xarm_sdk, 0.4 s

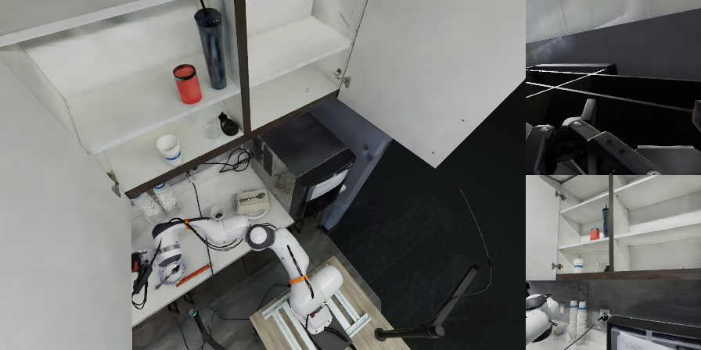R 472 700 574, -8 66 75, 18 -73 66, 88. Camera -36 291 1530, 47 -30 -83, -53 -85 0
arm.set_servo_cartesian([472.0, 700.2, 573.8, 41.5, -3.2, -169.3])
arm.set_gripper_position(850)

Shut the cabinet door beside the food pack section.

arm.set_servo_cartesian([434.8, 691.6, 652.3, 23.7, -1.9, -167.9])
